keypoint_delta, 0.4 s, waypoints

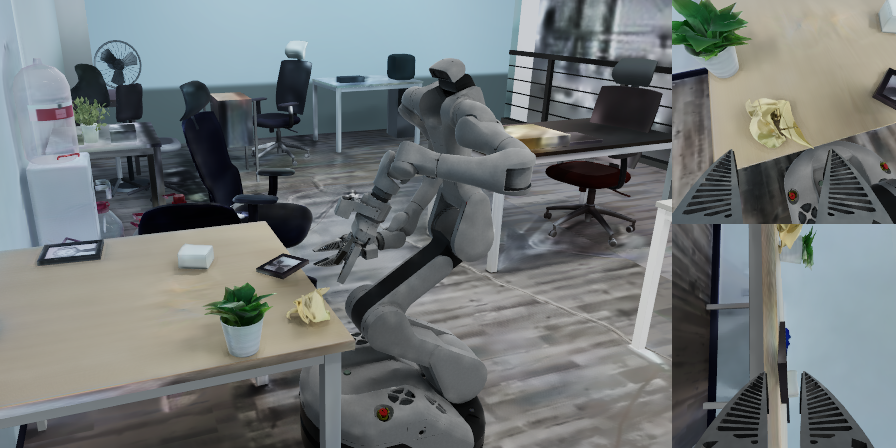R -65 835 1948, -85 1 -53, -3 -100 3, 44. L 9 708 1555, -45 89 -5, -9 1 100, 119. Base. Camera 846, 0 34 94, 100 0 0

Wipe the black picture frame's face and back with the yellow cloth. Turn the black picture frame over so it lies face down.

R499506499498502504501493500 L497521520487501485533508493 B500500500
